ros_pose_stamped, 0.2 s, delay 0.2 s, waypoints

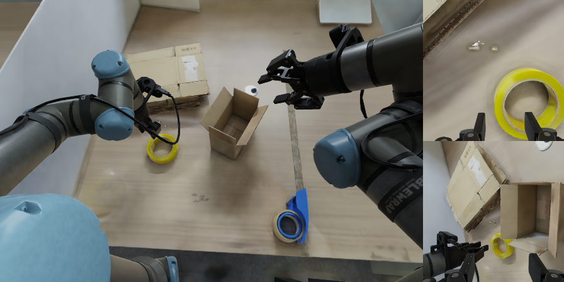R 465 -74 339, 29 64 -71, -30 -65 -70, 60. L 467 287 92, 0 -1 -100, -42 -91 1, 45. Camera 105 7 788, 44 9 -89, 9 -99 -5
right_pose: {position: {x: 0.4648, y: -0.0741, z: 0.3387}, orientation: {x: -0.903, y: 0.201, z: -0.081, w: 0.370}}
right_gripper: {position: 0.0602}
left_pose: {position: {x: 0.4665, y: 0.2872, z: 0.0916}, orientation: {x: 0.976, y: -0.217, z: 0.001, w: 0.006}}
left_gripper: {position: 0.0453}

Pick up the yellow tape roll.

right_pose: {position: {x: 0.4650, y: -0.0684, z: 0.3572}, orientation: {x: -0.903, y: 0.199, z: -0.083, w: 0.373}}
right_gripper: {position: 0.0649}
left_pose: {position: {x: 0.4620, y: 0.2936, z: 0.0657}, orientation: {x: 0.976, y: -0.217, z: -0.001, w: 0.001}}
left_gripper: {position: 0.0459}
